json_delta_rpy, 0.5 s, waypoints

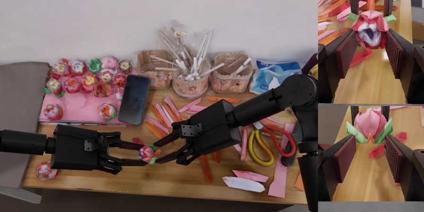R 458 -179 81, -14 73 -67, 99 17 -2, 37. L 449 -124 76, 12 -81 -57, -98 -18 5, 35. Camera 242 -244 761, 46 11 -88, 7 -99 -8

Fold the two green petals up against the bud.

{"right": {"position": {"x": -1.7, "y": 10.8, "z": 8.5}, "rotation": {"roll": 0.1, "pitch": -0.2, "yaw": 0.5}, "grip": 0.47}, "left": {"position": {"x": -0.7, "y": 0.3, "z": -0.1}, "rotation": {"roll": 0.1, "pitch": -0.3, "yaw": 0.1}}}
